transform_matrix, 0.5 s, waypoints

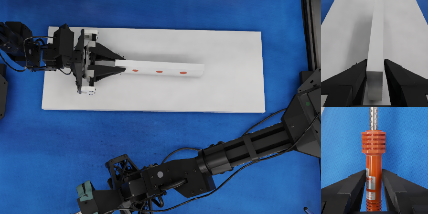R -225 81 39, -20 40 -89, 91 42 -1, 15. L 87 84 65, 1 -99 -17, -100 -1 -1, 16. Camera -164 6 786, 20 -3 -98, 2 -100 3
right matrix: -0.365 0.910 -0.198 -0.225 0.816 0.415 0.403 0.081 0.449 -0.014 -0.893 0.039; gripper: 0.015
left matrix: -0.008 -1.000 0.011 0.087 -0.169 -0.009 -0.986 0.084 0.986 -0.010 -0.169 0.065; gripper: 0.016

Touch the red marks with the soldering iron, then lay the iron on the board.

right matrix: -0.096 0.993 -0.070 -0.195 0.880 0.117 0.459 0.068 0.464 -0.017 -0.885 0.070; gripper: 0.000
left matrix: 0.001 -1.000 0.010 0.087 -0.191 -0.010 -0.982 0.088 0.982 -0.001 -0.191 0.059; gripper: 0.000
